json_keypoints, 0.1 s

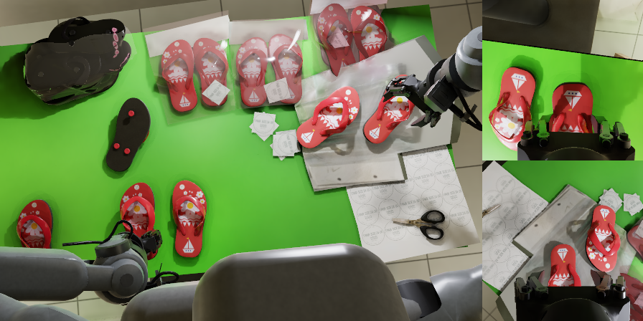R 380 -355 153, -3 19 -98, 70 70 12, 76. L 184 210 49, 24 -1 -97, -13 99 -4, 59. Camera 114 0 1339, 16 -2 -99, -10 -100 0
{"right": {"points": [383.6, -377.7, 271.0, 346.7, -388.1, 147.6, 414.1, -321.0, 159.0]}, "left": {"points": [155.3, 211.6, 165.7, 178.8, 249.4, 47.5, 188.9, 171.5, 50.8]}}

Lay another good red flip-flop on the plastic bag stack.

{"right": {"points": [383.8, -377.6, 271.1, 346.8, -388.3, 147.7, 414.6, -320.8, 159.1]}, "left": {"points": [167.7, 213.5, 187.9, 191.3, 227.9, 66.8, 197.9, 165.1, 77.5]}}
